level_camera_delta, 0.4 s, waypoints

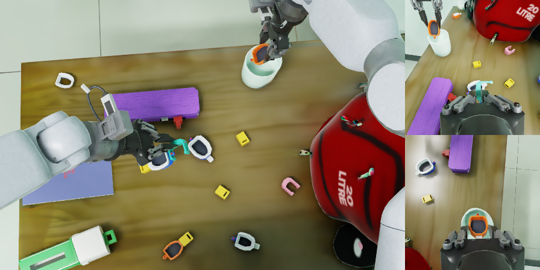R 140 1108 523, -17 98 -3, -19 0 98, 42. L -60 1100 305, 62 76 19, 30 -1 -95, 11. Camera 1229, 0 96 28, 100 0 0

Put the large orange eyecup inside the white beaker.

R499552499500500500458 L500500500500500500489
